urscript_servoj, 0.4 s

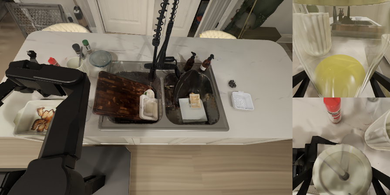R joints -77 -10 89 -70 -80 -66 61, 630 150 165, 42 10 -90, 24 -97 0, 99. L joints 47 -30 -49 43 8 -67 41, 629 163 56, 20 -97 -13, -98 -20 0, 99. Torso joints 15. Base. Camera 190 -409 792, 44 -3 -90, 0 -100 4
servoj([-1.3371, -0.1719, 1.5529, -1.2263, -1.3895, -1.1545, 1.0684]) # right
rq_move(3) # right
servoj([0.8140, -0.5302, -0.8510, 0.7448, 0.1376, -1.1727, 0.7139]) # left
rq_move(3) # left
set_torso([0.015])
set_base([0.000, 0.000, 0.0000])

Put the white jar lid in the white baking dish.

servoj([-1.3374, -0.1719, 1.5529, -1.2262, -1.3898, -1.1603, 1.0663]) # right
rq_move(103) # right
servoj([0.8134, -0.5306, -0.8498, 0.7450, 0.1376, -1.1705, 0.7138]) # left
rq_move(103) # left
set_base([0.000, 0.000, -0.0001])
